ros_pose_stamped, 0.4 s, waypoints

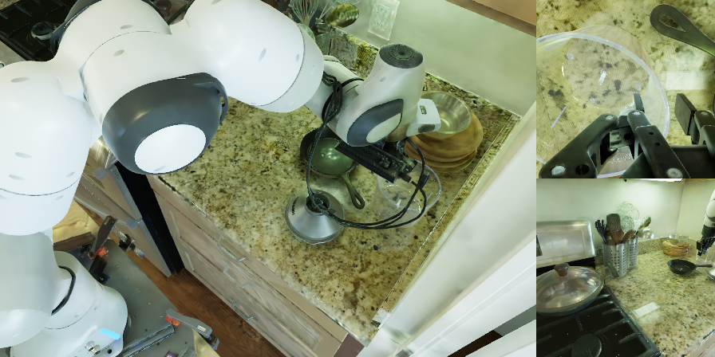R 636 -253 83, 11 -8 -99, 2 100 -8, 35. Camera 60 -422 852, 42 38 -83, 67 -74 0
pose: {position: {x: 0.6360, y: -0.2525, z: 0.0829}, orientation: {x: 0.006, y: 0.998, z: -0.042, w: 0.055}}
gripper: {position: 0.0348}

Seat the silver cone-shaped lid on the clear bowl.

pose: {position: {x: 0.6319, y: -0.2477, z: 0.1215}, orientation: {x: 0.006, y: 0.998, z: -0.042, w: 0.055}}
gripper: {position: 0.0353}
